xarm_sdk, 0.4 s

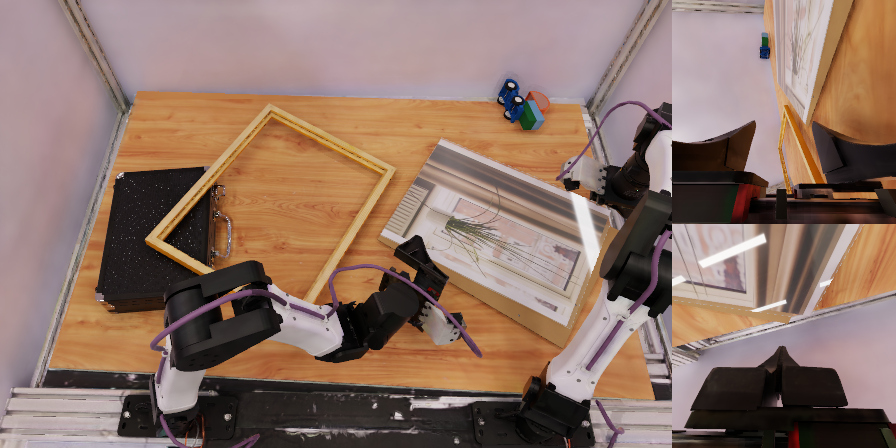R 370 -518 99, 11 -3 -99, 95 -28 12, 0. L 265 -106 95, 75 -59 -31, -27 16 -95, 92. Camera -171 12 950, 51 3 -86, 2 -100 -2
right.set_servo_cartesian([370.1, -517.7, 99.4, 173.4, -0.3, 73.7])
right.set_gripper_position(0)
left.set_servo_cartesian([265.4, -106.1, 95.4, -108.2, -2.1, -127.5])
left.set_gripper_position(847)

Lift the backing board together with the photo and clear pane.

right.set_servo_cartesian([368.9, -526.8, 72.4, 175.4, 1.6, 76.6])
left.set_servo_cartesian([265.3, -138.4, 90.9, -106.1, -0.4, -130.0])
